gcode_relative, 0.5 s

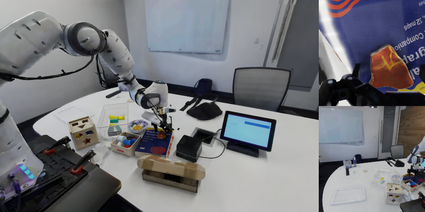R 607 -224 58, -1 0 -100, 20 98 -1, 88. Camera -60 -638 660, 75 48 -45, 52 -85 -4

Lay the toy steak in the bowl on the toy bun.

G91 G1 X-0.7 Y0.1 Z0.4 A0.0 B0.0 C0.0 S83.8
